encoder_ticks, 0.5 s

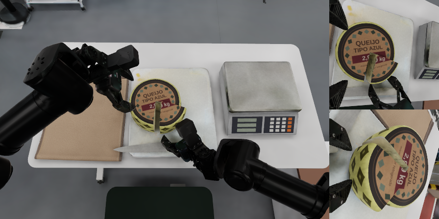R joints -29 -49 64 -121 -67 34 -36, 401 -41 54, 58 40 -71, 57 -82 0, 61. L joints -58 39 -53 -110 1 66 -74, 483 85 206, 7 -46 -88, -99 -15 0, 95. Camera 170 -9 866, 37 0 -93, 2 -100 1
1716,1490,2775,670,1288,2440,1637,61,1391,2495,1440,802,2060,2796,1210,95

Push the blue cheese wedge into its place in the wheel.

1720,1511,2776,668,1281,2445,1603,60,1391,2495,1440,802,2060,2796,1210,95
